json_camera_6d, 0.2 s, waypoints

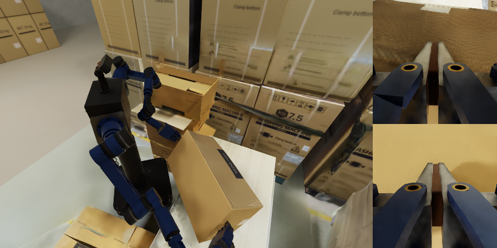R 189 464 778, 40 7 91, -66 71 23, 0. L -27 119 1178, 73 51 45, 65 -74 -21, 0. Camera 1150, 0 -75 -66
{"right": {"position": [0.189, 0.464, 0.778], "rotation": [0.634, 0.697, -0.336, -0.661, 0.713, 0.234], "gripper": 0.000}, "left": {"position": [-0.027, 0.119, 1.178], "rotation": [-0.228, -0.443, 0.867, 0.645, -0.736, -0.206], "gripper": 0.000}}

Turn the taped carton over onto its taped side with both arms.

{"right": {"position": [0.179, 0.462, 0.770], "rotation": [0.633, 0.697, -0.337, -0.657, 0.714, 0.242], "gripper": 0.000}, "left": {"position": [-0.037, 0.117, 1.169], "rotation": [-0.242, -0.437, 0.866, 0.642, -0.742, -0.195], "gripper": 0.000}}
